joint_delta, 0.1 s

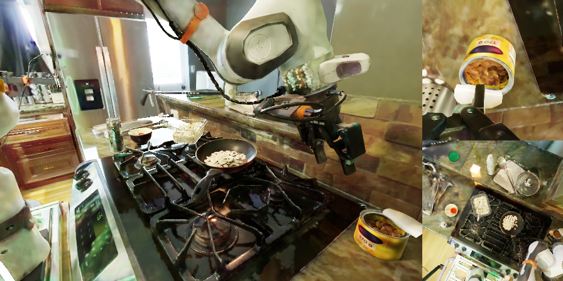R joints -20 16 -10 -111 -4 150 -7, 612 -359 176, 30 -27 -91, 36 92 -15, 70. Camera 197 -540 373, 50 79 -35, 84 -54 -1

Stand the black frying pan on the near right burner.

R514428513431472473452518
